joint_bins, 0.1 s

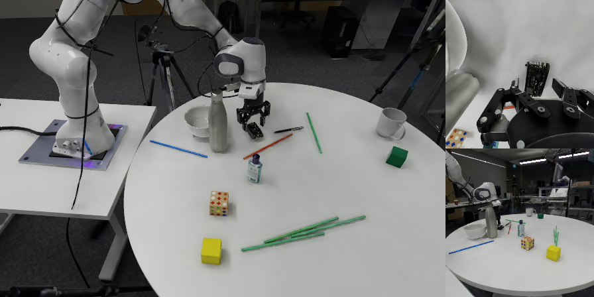R joints 56 44 -44 -113 38 144 51, 608 123 32, 7 -11 -99, 87 50 1, 73. Camera 554 -742 736, -6 72 -69, 100 8 0

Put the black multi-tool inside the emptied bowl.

127 129 129 128 128 128 128 209
